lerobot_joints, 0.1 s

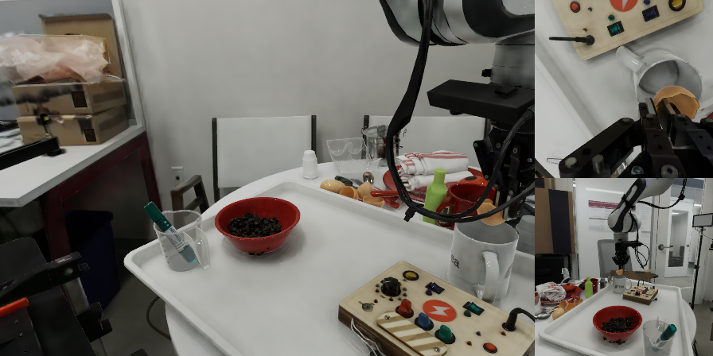R joints -3 54 -20 -80 18 131 -1, 684 -231 146, -3 -2 -100, 43 90 -3, 6. Camera 156 -364 403, 58 71 -39, 76 -65 -6
{"j1.pos": -2.7, "j2.pos": 54.0, "j3.pos": -20.4, "j4.pos": -80.2, "j5.pos": 18.3, "j6.pos": 130.7, "j7.pos": -1.0, "grip.pos": 7}

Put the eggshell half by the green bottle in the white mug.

{"j1.pos": -3.1, "j2.pos": 52.9, "j3.pos": -19.4, "j4.pos": -81.4, "j5.pos": 19.2, "j6.pos": 132.1, "j7.pos": -2.2, "grip.pos": 0}
